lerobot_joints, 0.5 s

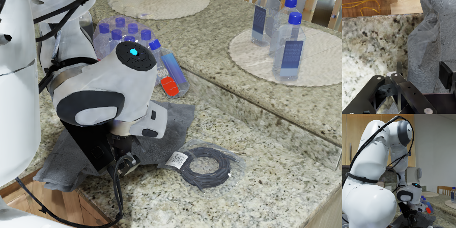R joints 11 14 18 -147 64 168 -16, 415 212 60, 10 32 -94, 29 90 33, 52. Camera -97 -258 701, 69 42 -60, 52 -85 0
{"j1.pos": 10.7, "j2.pos": 13.6, "j3.pos": 17.8, "j4.pos": -147.1, "j5.pos": 63.7, "j6.pos": 168.2, "j7.pos": -15.6, "grip.pos": 60}

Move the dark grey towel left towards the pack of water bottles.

{"j1.pos": 10.5, "j2.pos": 13.0, "j3.pos": 18.0, "j4.pos": -147.4, "j5.pos": 63.8, "j6.pos": 168.1, "j7.pos": -15.5, "grip.pos": 25}
